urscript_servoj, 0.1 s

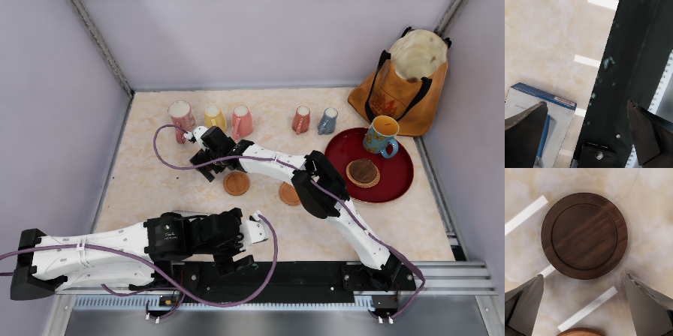R joints 54 142 115 -18 1 -1, 372 191 25, 42 56 -72, 80 -60 0, 87. L joints -77 52 41 -42 -2 -1, 60 85 123, 16 -58 -80, -96 -27 -1, 86. Camera -107 17 855, 49 4 -87, 1 -100 -4
servoj([0.9349, 2.4779, 2.0084, -0.3191, 0.0143, -0.0169]) # right
rq_move(2) # right
servoj([-1.3488, 0.9107, 0.7105, -0.7280, -0.0390, -0.0220]) # left
rq_move(3) # left

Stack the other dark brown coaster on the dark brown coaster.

servoj([0.9343, 2.4757, 2.0111, -0.2965, 0.0152, -0.0168]) # right
rq_move(0) # right
rq_move(0) # left
